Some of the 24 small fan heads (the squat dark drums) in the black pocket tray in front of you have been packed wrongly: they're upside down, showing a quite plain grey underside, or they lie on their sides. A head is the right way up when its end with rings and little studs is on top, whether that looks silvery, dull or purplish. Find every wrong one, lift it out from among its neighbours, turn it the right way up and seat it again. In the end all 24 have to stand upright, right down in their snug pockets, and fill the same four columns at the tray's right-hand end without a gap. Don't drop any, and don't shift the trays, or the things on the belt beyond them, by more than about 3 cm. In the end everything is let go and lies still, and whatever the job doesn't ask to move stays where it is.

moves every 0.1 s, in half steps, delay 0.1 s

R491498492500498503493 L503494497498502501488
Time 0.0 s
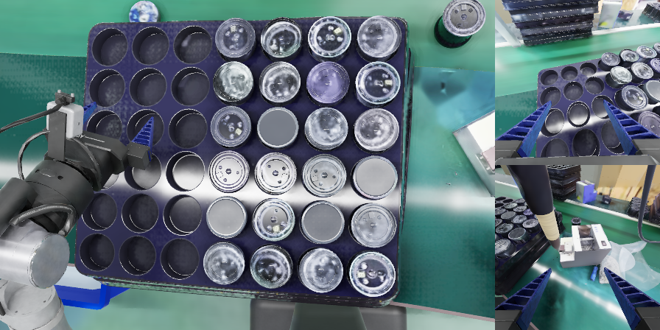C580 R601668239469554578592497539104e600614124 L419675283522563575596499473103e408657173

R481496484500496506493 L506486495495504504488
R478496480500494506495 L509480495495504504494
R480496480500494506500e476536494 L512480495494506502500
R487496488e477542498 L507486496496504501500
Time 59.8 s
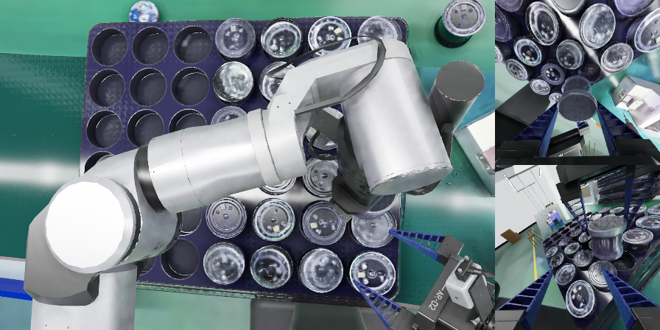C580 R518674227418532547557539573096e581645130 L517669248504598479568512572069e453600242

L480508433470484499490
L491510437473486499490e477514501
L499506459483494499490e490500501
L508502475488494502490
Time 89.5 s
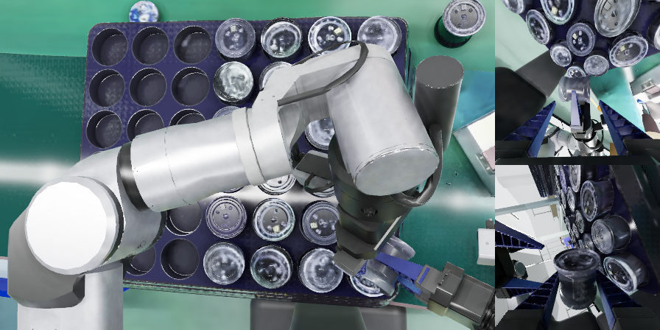C580 R517674226418533546523594473063e585645133 L520661231511589455559531575087e450598242

R498496501588468452490 L500498497493500501500
R499496498586466453490e502494493
R500496500585466452490e502492493 L500498500494502502500
R499498498575470458490 L500498500494502502500
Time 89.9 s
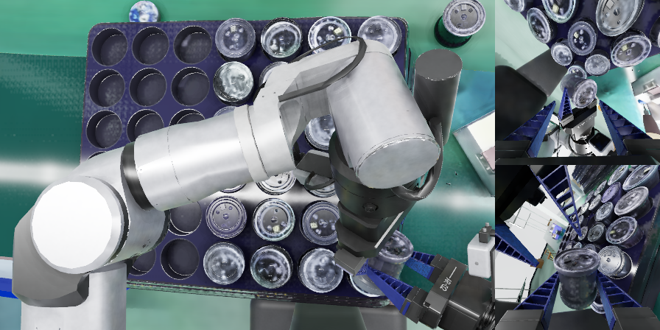C580 R517674227418532547551578536063e584645132 L520661231511588453559533574087e451599242

R497498500567474465490 L502498499496500501500e509486498
R499498498536488480490 Le504486499
R499498498507498496490 L498500504
hold
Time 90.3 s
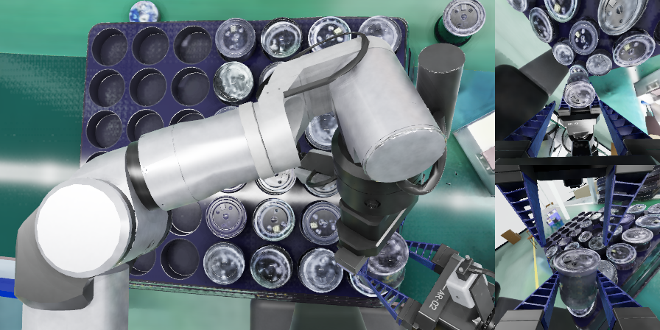C580 R518674227418532547557539573063e583644130 L520661231509587451559535573087e453597242

hold
hold
hold
hold
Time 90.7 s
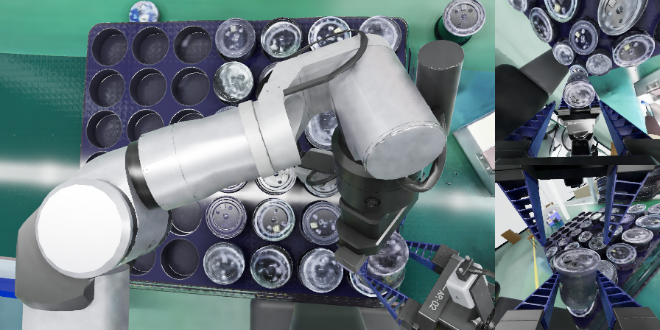C580 R518674227418532547557539573063e583644130 L520661231509586450559535573087e453597242

hold
L502514496
L502526490
L498528488501500502500
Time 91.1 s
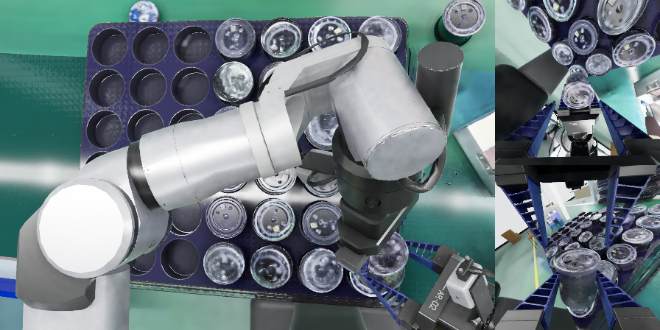C580 R518674227418532547557539573063e583644130 L520662230510586451559535573087e453597242

L499516493
L499512493
L499514493
L499514493
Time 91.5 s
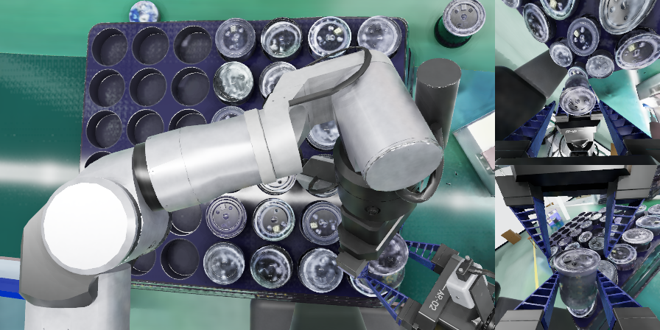C580 R518674227418532547557539573063e583644130 L520666229509587451559535573087e452599242

L500512494
L500512494
L499512493
L500510494
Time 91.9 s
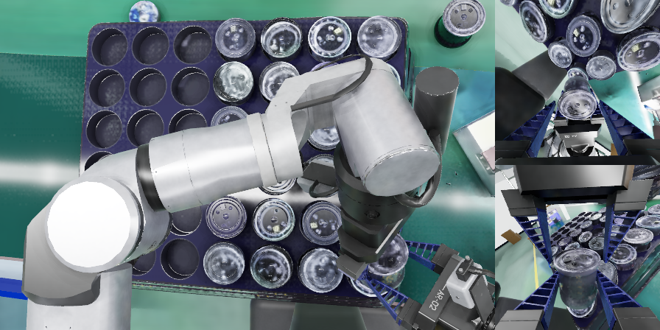C580 R518674227418532547557539573063e583644130 L520668228509587451559535573087e452600242

L500506497
hold
hold
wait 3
L500500500502500499468
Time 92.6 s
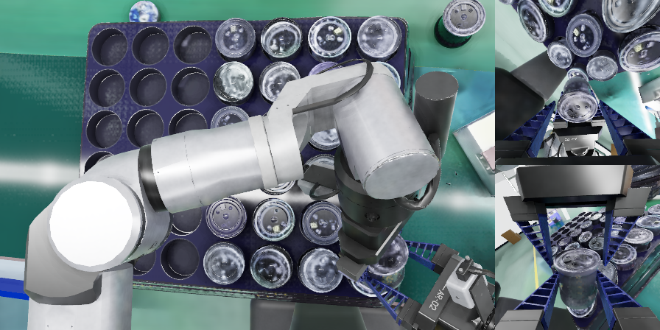C580 R518674227418532547557539573063e583644130 L520669227509587451559535573087e452601242

L500500500502500499468
L497498500500500500480
L498498501500500500485
L498500501500500500485
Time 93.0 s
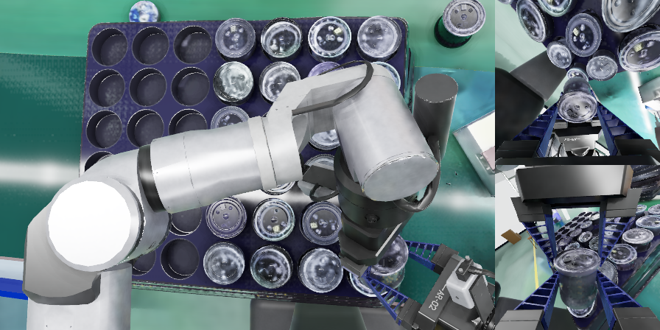C580 R518674227418531547556539573063e583644130 L521669227509587452559534573070e452601242

L498500501500500500485
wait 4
R500500500500500500534
R500500500500500500534
R500500500500500500524
R500500500500500500506
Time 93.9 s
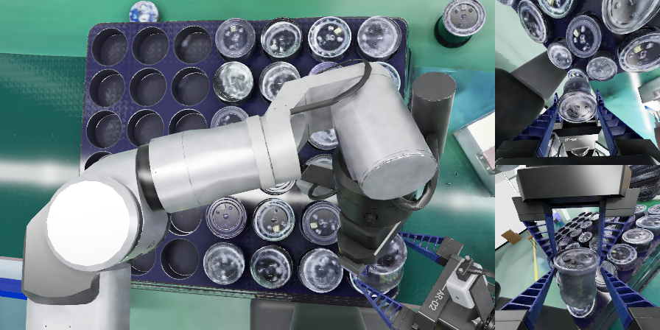C580 R518674227418531547556539573093e583644130 L520669227509587451559535573070e452601242

hold
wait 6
L483504511501502502490
L467508523504502502490
L452506543511502504490
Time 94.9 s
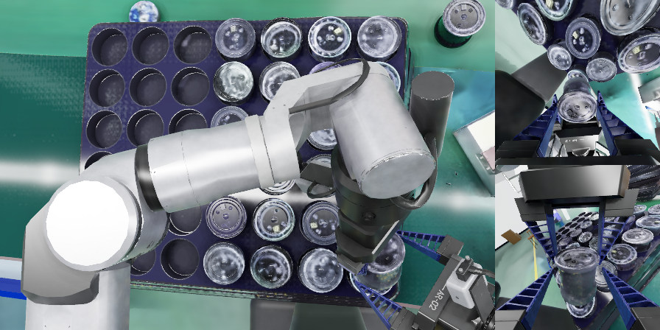C580 R518674227418531547556539573096e583644130 L519670229509587452559534573070e451600242

L448502549518508506490
L450498550521508506490
L454494551519508504490
L454494554519508504490
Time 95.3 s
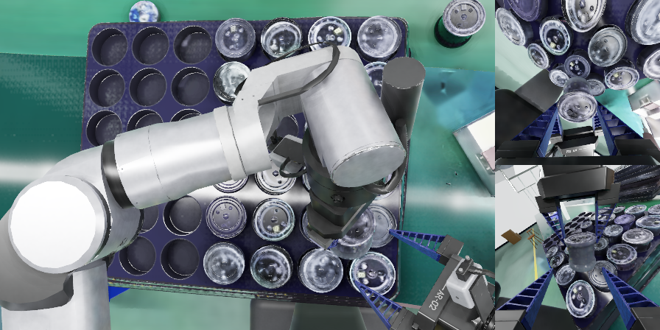C580 R518674227418531547556539573096e583644130 L509670239504593463562527574070e445597243

L454494554518506506490
L456492556518506506490
L455492559518506506490
L458492556517508504490
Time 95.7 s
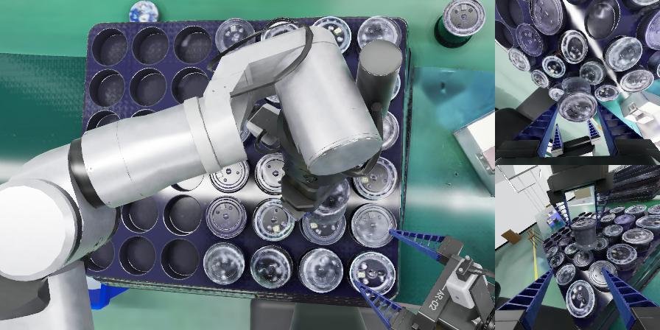C580 R518674227418531547556539573096e583644130 L500669251500597476565518574070e441593242

L458494556518508506490
L457494560519506507490
L458496559518506506490
L464500554519506504490
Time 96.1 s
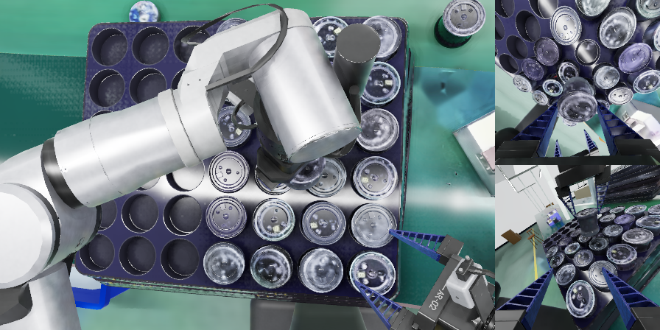C580 R518674227418531547556539573096e583644130 L491669263495599489569512572070e438590242

L472504544519506504490
L477504532517506504490
L481504527513506502490
L487502519508504504490
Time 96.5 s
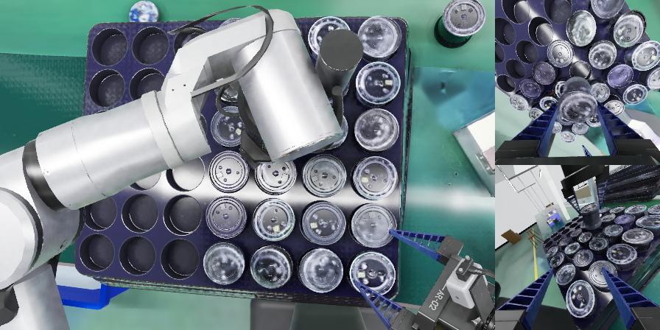C580 R518674227418531547556539573096e583644130 L486670271492600501571505570070e435589241

L492506512507502502490
L495510510508502501490
L494512508507502502490
L492510506505502503490
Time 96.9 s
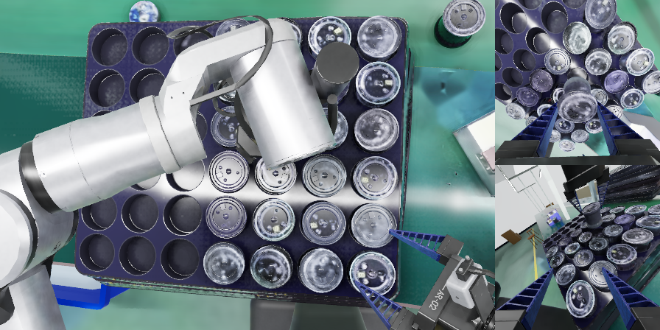C580 R518674227418531547556539573096e583644130 L484671274491599508573501568070e434589241

L494510505507502502490
L495510504506502500490
L494508505504502502490
L495506507
